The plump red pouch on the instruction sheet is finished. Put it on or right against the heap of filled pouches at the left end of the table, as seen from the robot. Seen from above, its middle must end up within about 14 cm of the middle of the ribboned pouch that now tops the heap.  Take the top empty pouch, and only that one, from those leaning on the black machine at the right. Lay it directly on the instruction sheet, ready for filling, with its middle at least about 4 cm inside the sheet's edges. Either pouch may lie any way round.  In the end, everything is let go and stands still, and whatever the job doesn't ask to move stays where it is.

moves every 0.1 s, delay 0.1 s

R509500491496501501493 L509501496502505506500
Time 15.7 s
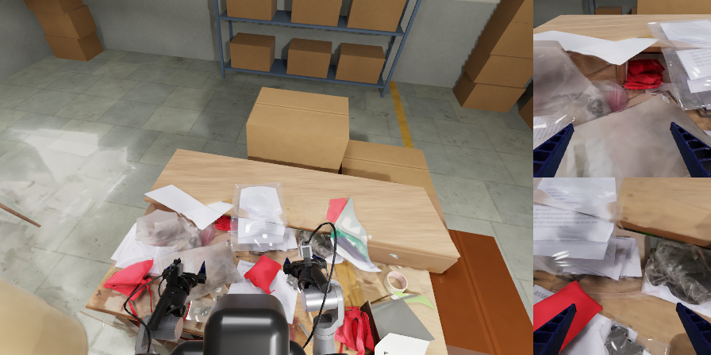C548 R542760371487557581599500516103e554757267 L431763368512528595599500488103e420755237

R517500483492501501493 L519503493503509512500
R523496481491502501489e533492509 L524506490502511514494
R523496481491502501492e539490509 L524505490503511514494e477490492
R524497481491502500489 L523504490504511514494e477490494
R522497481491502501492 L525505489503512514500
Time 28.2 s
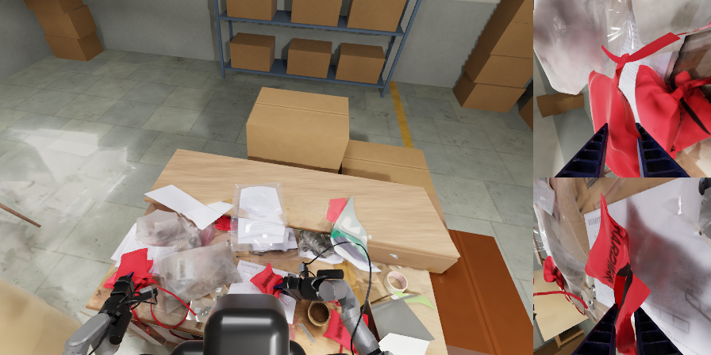C548 R517793349430565531559576474018e589741270 L372771354490552585505585448030e369702238

R496505502 L486505499499495499490
R497507500 L492508499
R497508500 L494512499500499500490
R497509499 L494513498
R497508500 L496511498
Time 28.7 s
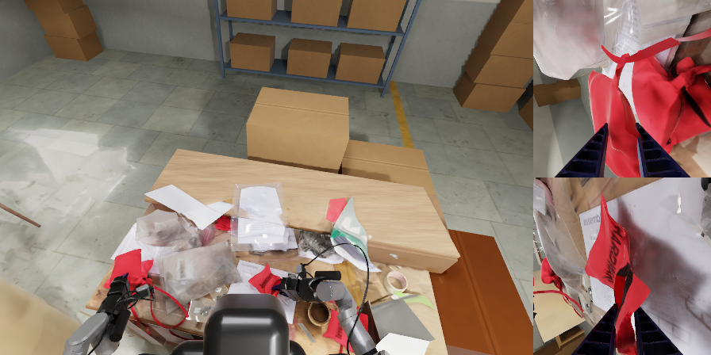C548 R515797349430565531559576474018e587742270 L366775355486553584509585448030e369706239

R498507500 L496508499499499500490
R498505500 L496508498
R498505501 L496508498
R497505500 L496509498
R498505500 L497507499500499500490
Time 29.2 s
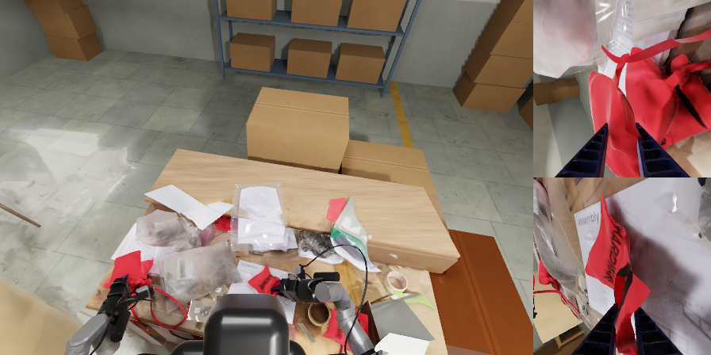C548 R514799349430565531559576474018e586743270 L365778355485553584510585448030e370708239

R499503500 L498504499
L499503499
L498502498
L498502498
L499502498
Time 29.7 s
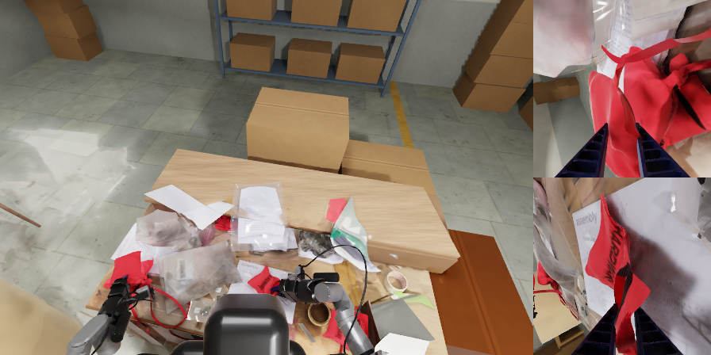C548 R514800349430565531559576474018e585744270 L365779355485553584510585448030e371710239

hold
hold
R500500500500501500528 L499501500500500500533
R500500500500501500528 L500501500500500500534
R499499499500500501523 L500500500500500500528
R499499500500500501505 L501500500500500500508
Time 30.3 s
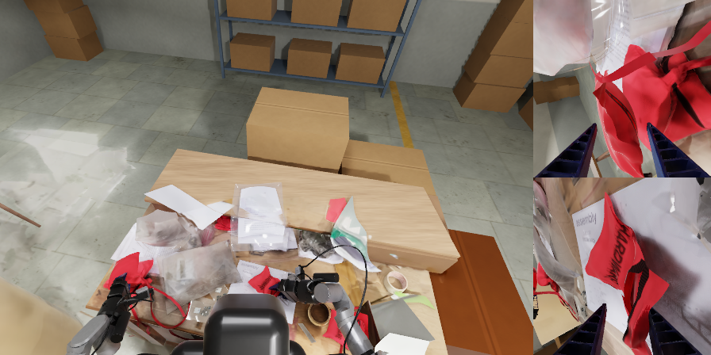C548 R514800350430565531559576474043e585744270 L364779354485553584510585448058e371710239

hold
hold
hold
R510492496 L503493490
R518484493 L505487480
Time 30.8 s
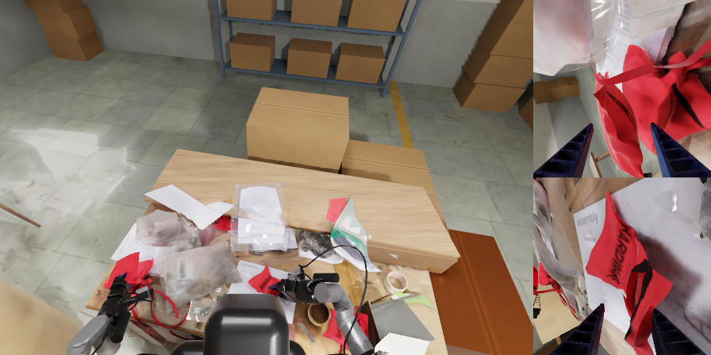C548 R514800349430564531558577474045e586743269 L364779354485553584510585448062e371709237

R522479492500500499506 L505483475500499500506
R520477492500500500506 L504481476500499500506
R521469491501500500516 L505473475500500500515
R523462491501500499513 L505465473500500500513
R522457491501499499519 L506461473500500500519
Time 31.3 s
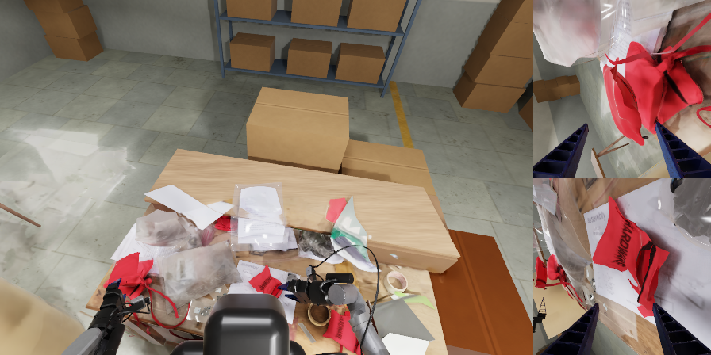C548 R525787345430564532558577473059e594737264 L367768342484553583510585448076e373699227

R522456491501499500513 L506459474500500500513
R513474495501500500507e508491494 L504475485500500500507
R504492499e500500498 L501492495
hold
hold
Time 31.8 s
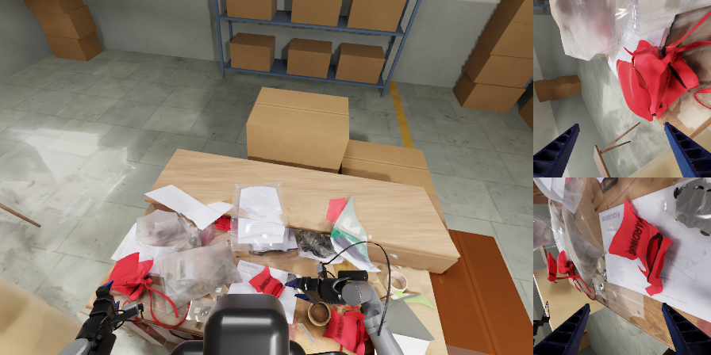C548 R531774342430564532559577473075e600731261 L368756334484553583510585448092e377686218

hold
hold
hold
hold
hold
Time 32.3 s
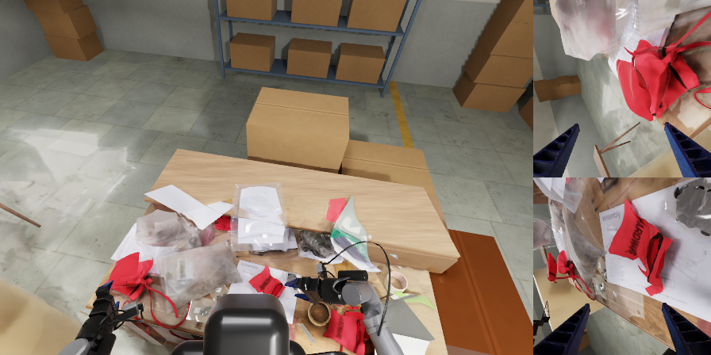C548 R531774342430564532559577474075e600731261 L368756334484553583510585448092e377686218

hold
hold
hold
hold
hold
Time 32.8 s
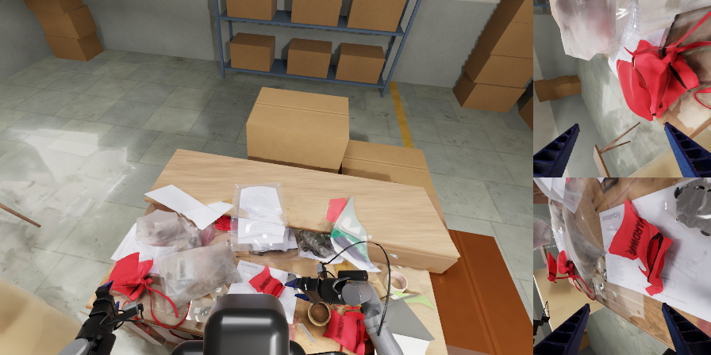C548 R531774342430564532559577474075e600731261 L368756334484553583510585448092e377686218

hold
hold
hold
hold
hold
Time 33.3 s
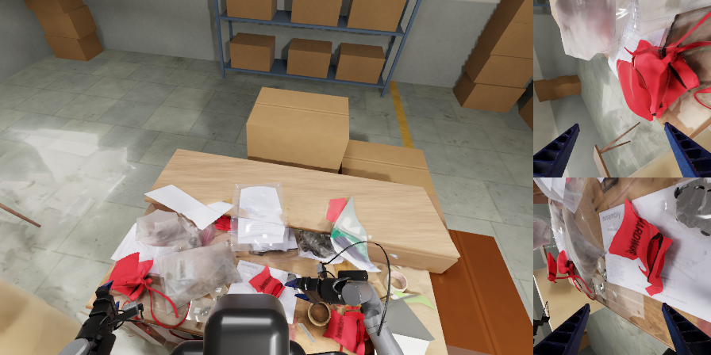C548 R531774342430564532559577474075e600731261 L368756334484553583510585448092e377686218

done
